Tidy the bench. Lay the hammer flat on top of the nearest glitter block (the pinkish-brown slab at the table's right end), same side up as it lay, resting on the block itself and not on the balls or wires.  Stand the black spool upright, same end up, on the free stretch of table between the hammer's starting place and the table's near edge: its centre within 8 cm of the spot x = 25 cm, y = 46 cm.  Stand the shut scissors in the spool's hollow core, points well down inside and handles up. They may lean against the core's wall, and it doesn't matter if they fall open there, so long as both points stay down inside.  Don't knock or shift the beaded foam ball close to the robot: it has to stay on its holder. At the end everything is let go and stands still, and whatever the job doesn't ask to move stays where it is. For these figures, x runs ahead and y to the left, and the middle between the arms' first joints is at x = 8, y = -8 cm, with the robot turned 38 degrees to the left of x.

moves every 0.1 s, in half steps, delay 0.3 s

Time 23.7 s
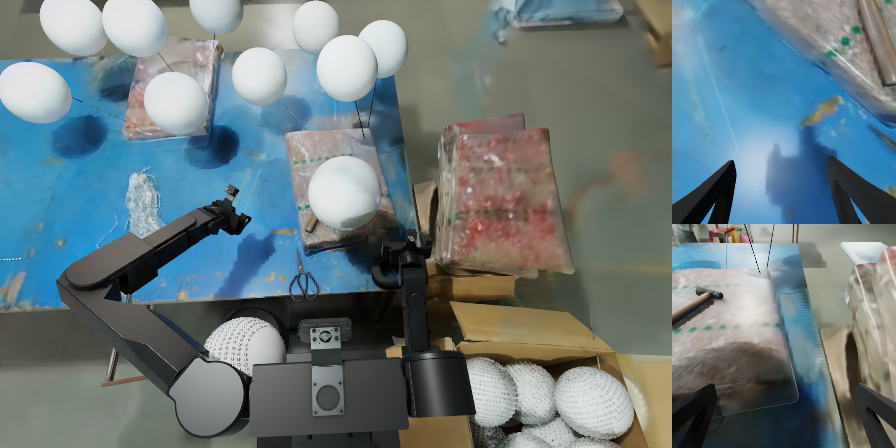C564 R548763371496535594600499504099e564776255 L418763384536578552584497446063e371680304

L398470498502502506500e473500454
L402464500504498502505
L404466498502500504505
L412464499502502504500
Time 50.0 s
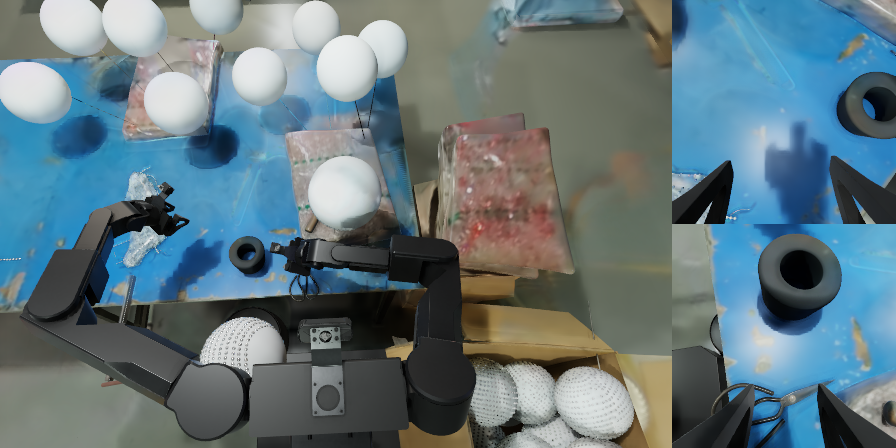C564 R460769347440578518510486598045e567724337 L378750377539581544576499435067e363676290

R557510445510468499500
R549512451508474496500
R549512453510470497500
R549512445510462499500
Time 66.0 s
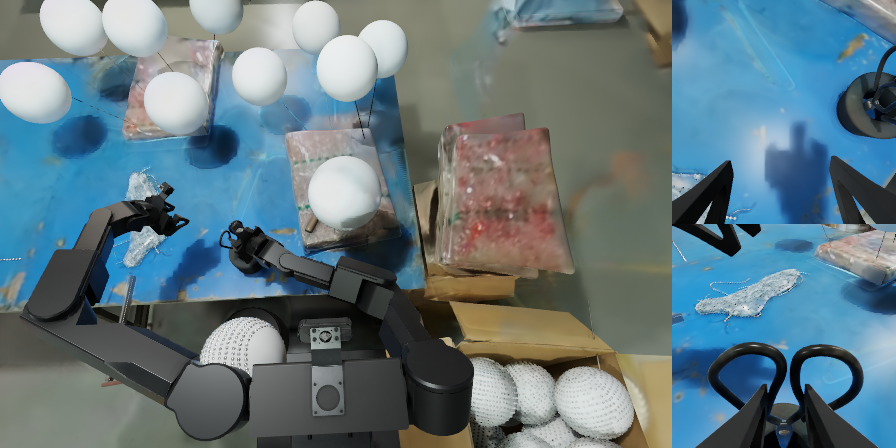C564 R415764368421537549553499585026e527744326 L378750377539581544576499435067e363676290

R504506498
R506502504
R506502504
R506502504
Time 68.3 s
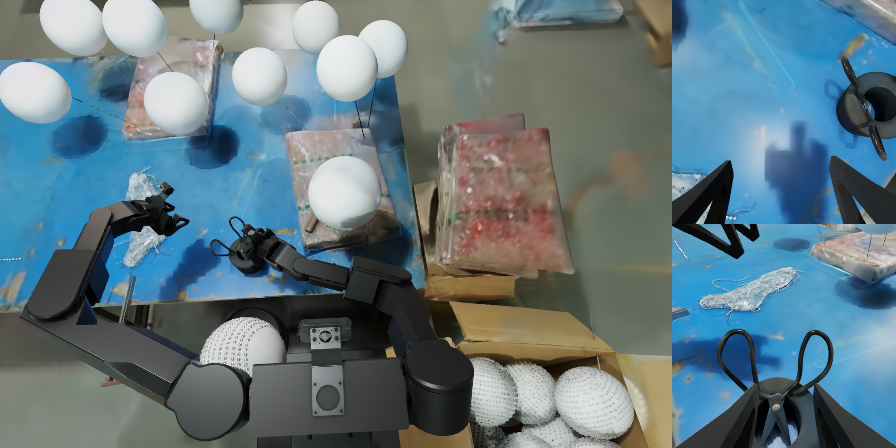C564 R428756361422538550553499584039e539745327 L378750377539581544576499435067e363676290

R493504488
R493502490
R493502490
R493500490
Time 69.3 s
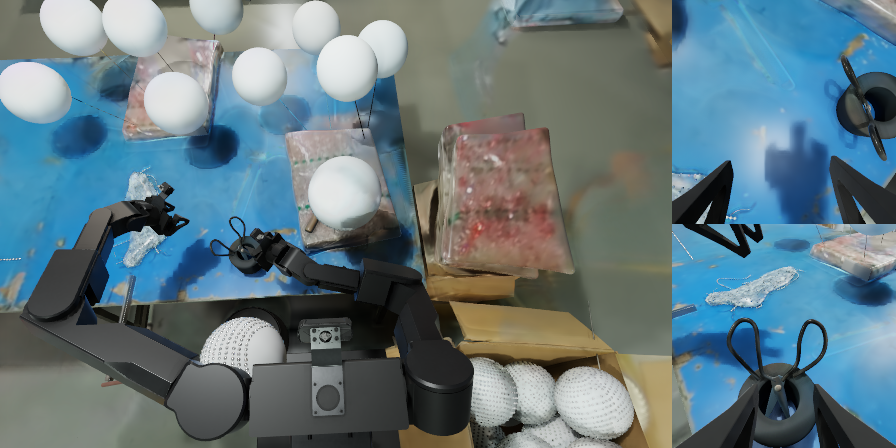C564 R431755359421538549553500585039e544745327 L378750377539581544576499435067e363676290

hold
hold
hold
hold
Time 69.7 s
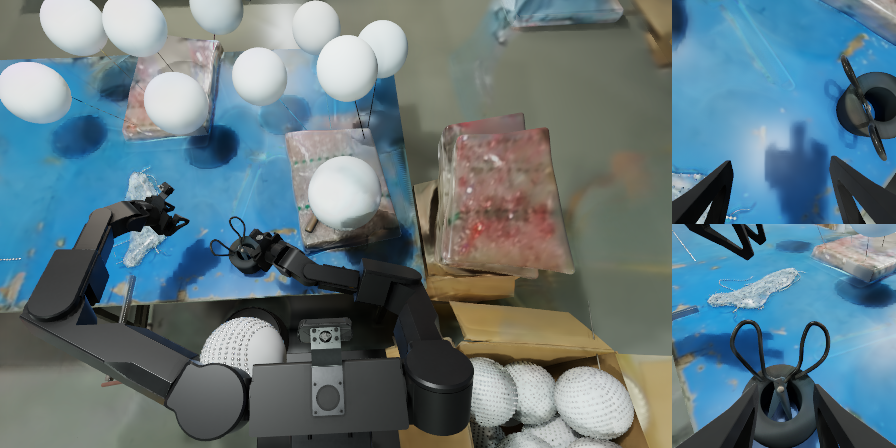C564 R431755358421537549553500585039e544745327 L378750377539581544576499435067e363676290

hold
hold
hold
hold
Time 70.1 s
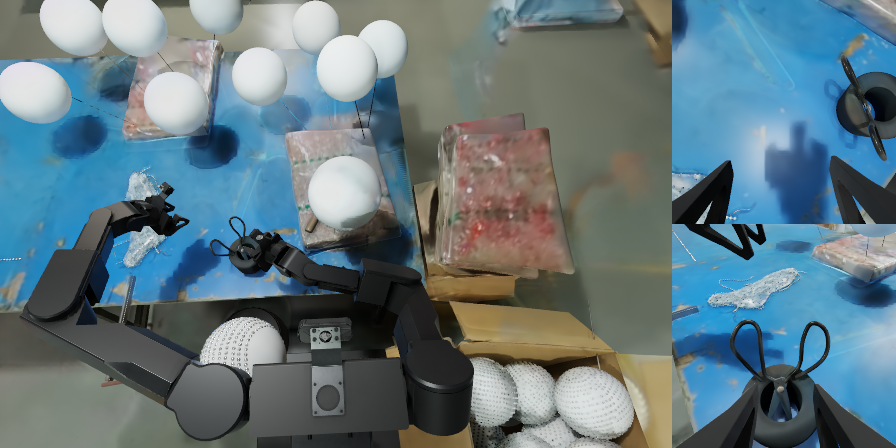C564 R431755358421537549553500585039e544745327 L378750377539581544576499435067e363676290

hold
hold
hold
hold
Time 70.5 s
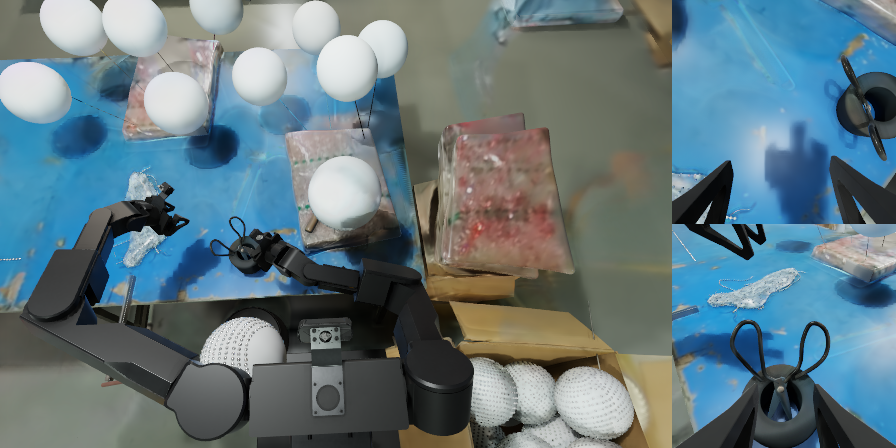C564 R431755358421537549553500585039e544745327 L378750377539581544576499435067e363676290

done
